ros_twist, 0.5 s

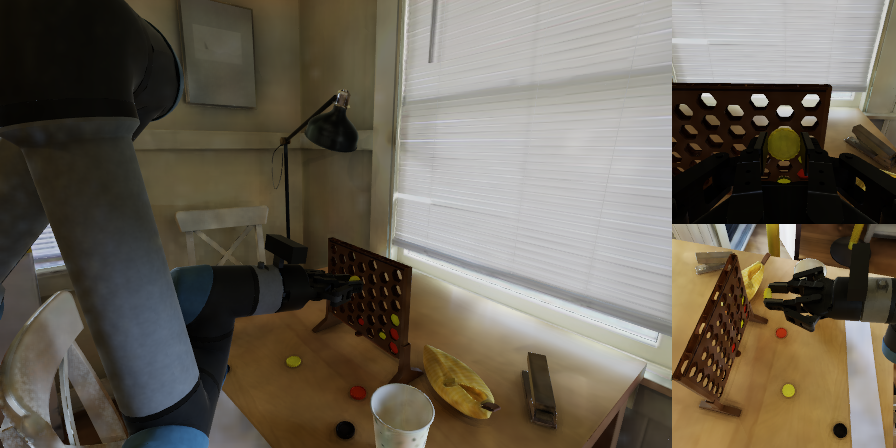R 614 -137 217, 97 -14 -20, -14 -99 1, 28. Camera 197 -523 466, 69 69 -23, 71 -70 1

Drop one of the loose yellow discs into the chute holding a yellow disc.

twist: {linear: {x: 0.019, y: -0.002, z: 0.041}, angular: {x: -0.03, y: -0.26, z: 0.00}}
gripper: {position: 0.000}
